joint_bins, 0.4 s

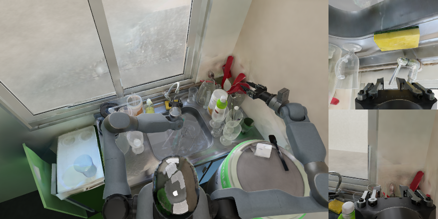R joints -67 -20 34 84 98 -8 -34, 620 -434 356, 84 46 -28, 50 -86 8, 41. L joints 137 81 -89 -85 53 15 55, 721 -66 112, 91 -10 -40, 11 99 0, 28. Camera -112 41 1168, 57 -2 -82, -1 -100 1

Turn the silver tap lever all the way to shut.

128 128 128 128 128 128 128 101 119 113 115 83 136 133 160 65
